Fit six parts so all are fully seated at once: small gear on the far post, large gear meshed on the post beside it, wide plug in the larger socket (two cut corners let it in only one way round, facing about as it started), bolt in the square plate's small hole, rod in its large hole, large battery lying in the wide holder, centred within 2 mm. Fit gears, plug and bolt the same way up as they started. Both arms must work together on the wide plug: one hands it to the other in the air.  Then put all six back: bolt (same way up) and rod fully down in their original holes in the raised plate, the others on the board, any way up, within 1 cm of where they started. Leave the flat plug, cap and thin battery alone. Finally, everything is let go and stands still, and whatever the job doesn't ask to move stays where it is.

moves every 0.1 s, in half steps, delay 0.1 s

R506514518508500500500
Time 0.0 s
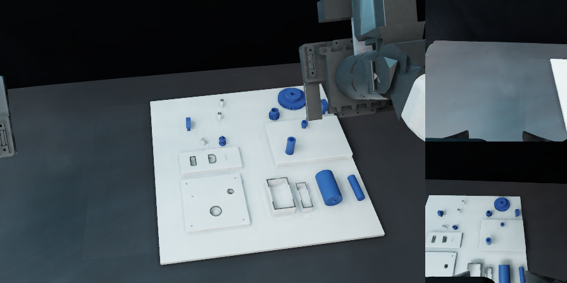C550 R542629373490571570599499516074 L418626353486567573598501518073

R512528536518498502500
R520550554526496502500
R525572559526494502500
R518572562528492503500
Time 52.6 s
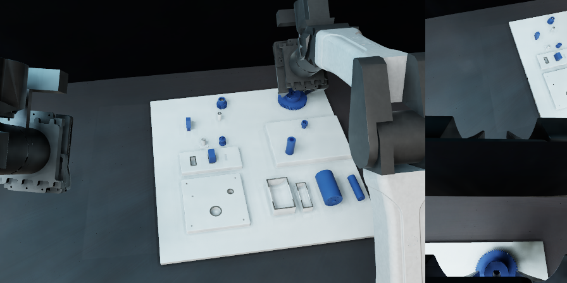C550 R539675430492580559599500513048 L442638346507579561599499490030

R494500507
R492498506
R493498504
R493500502
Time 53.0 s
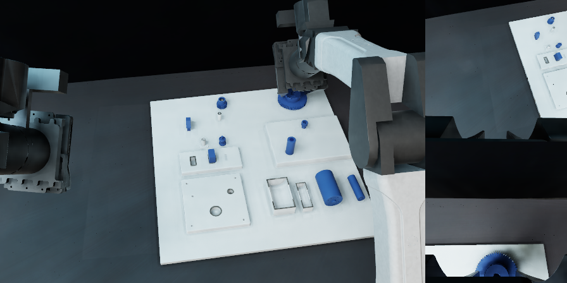C550 R539675431492579561599500513048 L442638346507579561599499490030

R494500501
R494500501
R494500501
R496500501
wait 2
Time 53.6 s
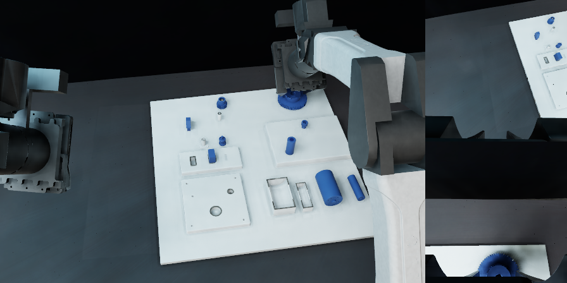C550 R538675431492579561599500513048 L442638346507579561599499490030

hold
hold
R500500500502500500467
R502500500502500500467
R500500500500500500481
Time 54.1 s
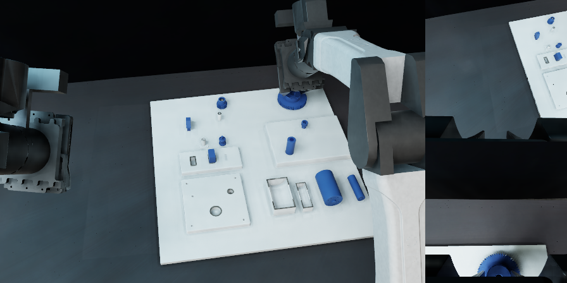C550 R538675431492578561599500513032 L442638346507579561599499490030

R500502498500500500487
R501502496500500500487
R501502496500500500487
R500476500502500500490
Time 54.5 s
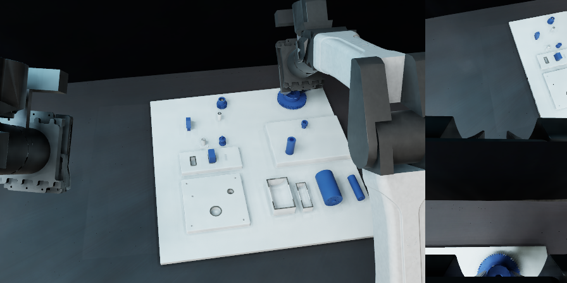C550 R538675431492578562599500513029 L442638346507579561599499490030

R500452502504500501490
R501428504508500500490
R500404508510500500490
R492380500510498500490
R485356494512496501490
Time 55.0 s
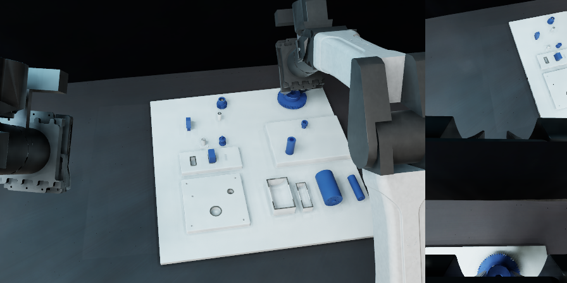C550 R538673431492578561599500513029 L442638346507579561599499490030

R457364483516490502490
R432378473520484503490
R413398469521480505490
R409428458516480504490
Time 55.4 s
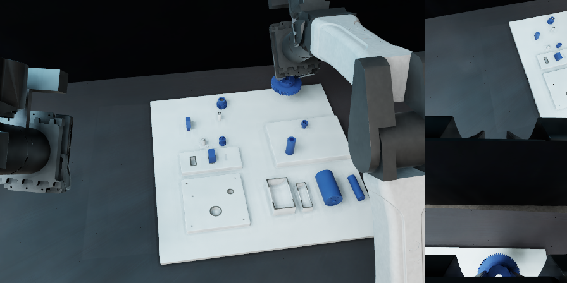C550 R532663429488576564598500518028 L442638346507579561599499490030

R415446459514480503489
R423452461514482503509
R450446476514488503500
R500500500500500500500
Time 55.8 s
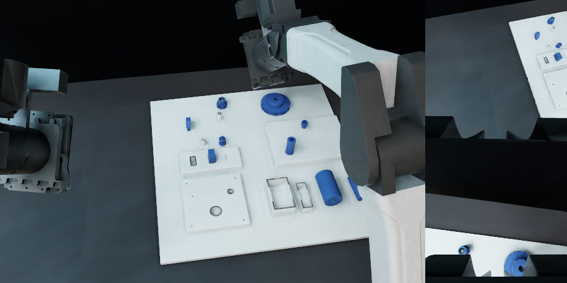C550 R517662422481575563596500528016 L442638346507579561599499490030

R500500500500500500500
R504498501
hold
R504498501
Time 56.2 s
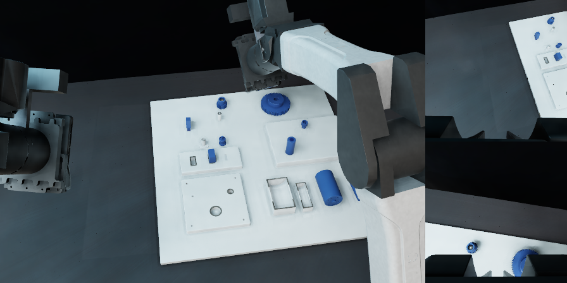C550 R515663420480576562595500530015 L442638346507579561599499490030

R533494502494506499500
R561490502488512497500
R585492506481516495523
R594494510479518493523
R580496509479516493512
R544512506485508494507
